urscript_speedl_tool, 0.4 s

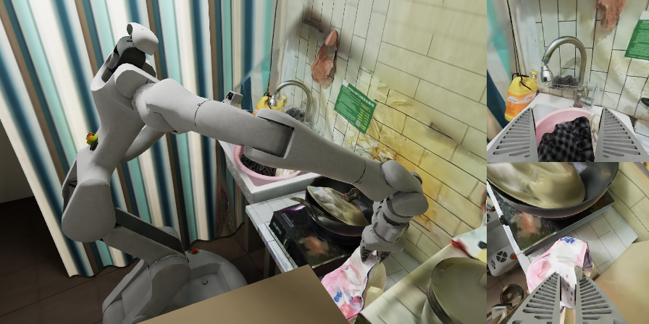R 372 813 683, 3 97 25, 99 0 -12, 26. L 67 716 1400, 71 38 59, 64 0 -77, 119. Base. Camera 1021, 0 56 83, 100 0 0

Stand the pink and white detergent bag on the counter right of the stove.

speedl(in_tool([0.002, -0.001, -0.022, 0.01, 0.01, 0.00]), a=5) # right
rq_move(114) # right
speedl(in_tool([0.000, 0.000, 0.000, 0.00, 0.00, 0.00]), a=5) # left
rq_move(3) # left
set_base([0.000, 0.000, 0.000])
